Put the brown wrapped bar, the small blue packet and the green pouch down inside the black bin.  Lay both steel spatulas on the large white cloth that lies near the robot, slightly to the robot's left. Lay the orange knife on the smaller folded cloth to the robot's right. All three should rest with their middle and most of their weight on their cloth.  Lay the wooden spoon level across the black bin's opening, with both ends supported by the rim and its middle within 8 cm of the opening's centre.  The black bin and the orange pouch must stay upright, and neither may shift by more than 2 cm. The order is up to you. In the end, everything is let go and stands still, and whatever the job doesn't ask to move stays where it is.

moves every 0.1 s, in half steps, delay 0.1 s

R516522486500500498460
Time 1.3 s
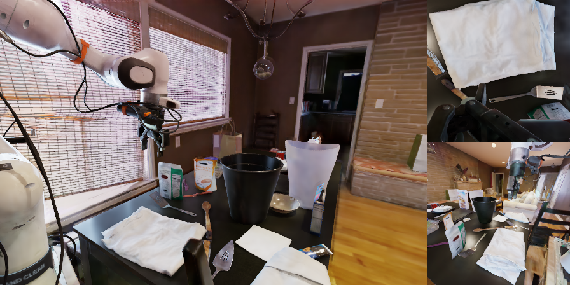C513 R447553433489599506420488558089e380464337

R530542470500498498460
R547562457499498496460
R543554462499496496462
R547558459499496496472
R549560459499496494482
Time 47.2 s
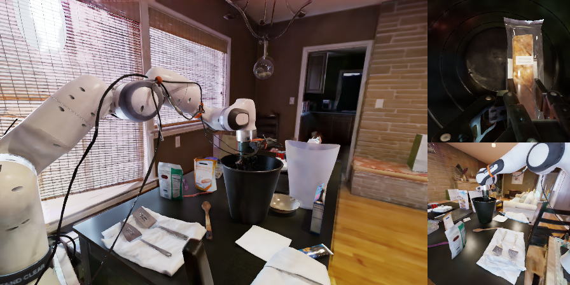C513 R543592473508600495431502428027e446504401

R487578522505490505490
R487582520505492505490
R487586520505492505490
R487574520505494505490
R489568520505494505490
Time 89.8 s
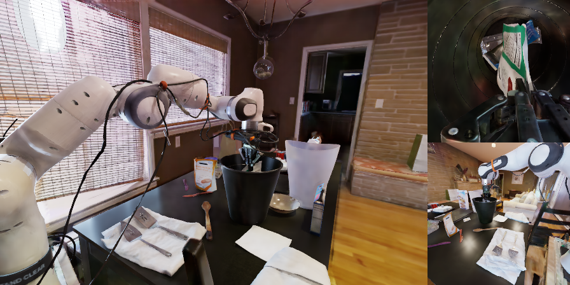C513 R545580474502600502437500578007e451505396

R502518518500502500540
R502518518500502500540
R500518516500502500531
R500514512500502500521
R501508506500502502512
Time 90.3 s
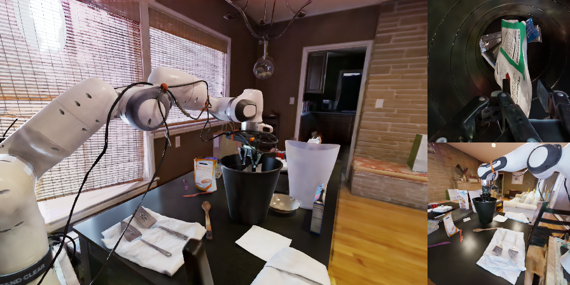C513 R545582475502600502437500578043e452507397

R500502502
hold
R497496496
R495496495
R495498495
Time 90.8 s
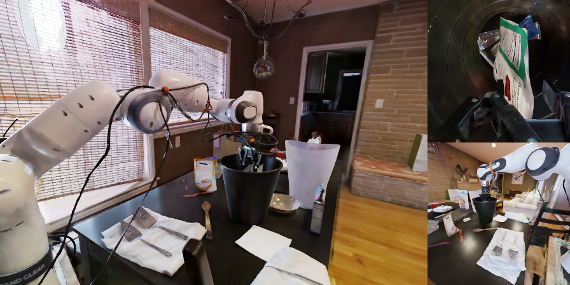C513 R546583477502600502438500578050e452509398

R493500495
R495500495
R495500497
hold
hold
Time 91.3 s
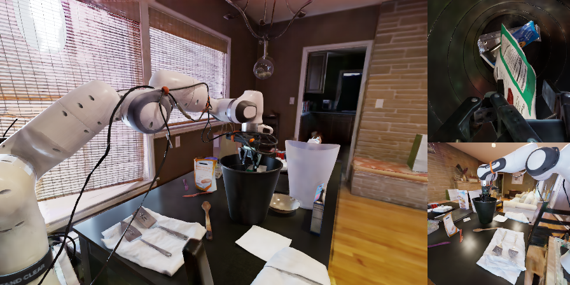C513 R545583476502600502438500578050e452508398

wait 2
R493452505503502495500
R485406510505502491500
R461378524507504489494
R434370535505506489494
R414396538501508494500
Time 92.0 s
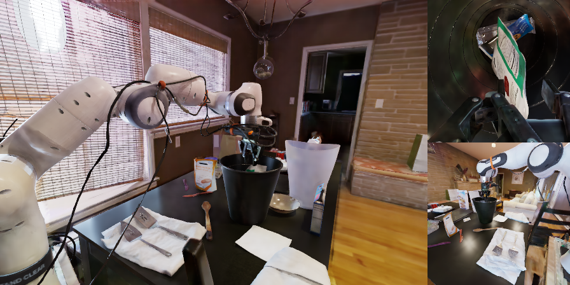C513 R544569480506600506439499580044e449503397

R404424537499508496500
R408448533497508496500
R432472517497506496500
R434480517497506494500
R432486521497508494500
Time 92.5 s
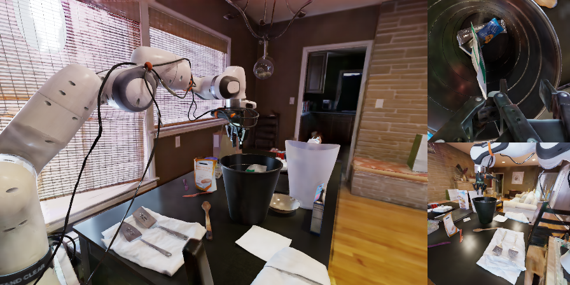C513 R530557488507600507443499582044e441494398

R423484531499508492500
R439488527499506490500
R439502529498506488500
R439516529498508488500
R438526531500508488500
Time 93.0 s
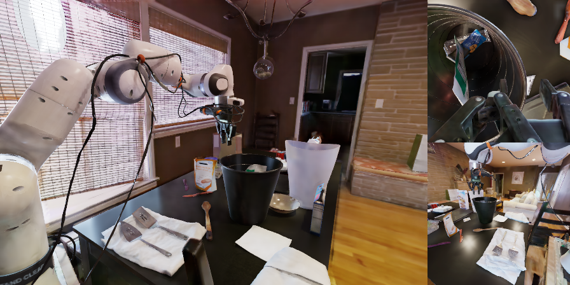C513 R516556496508600506447499585044e435490398

R438544531500508488500
R439556529500506486500
R441564524500506486500
R457550514500504488500
R459552512500504488500
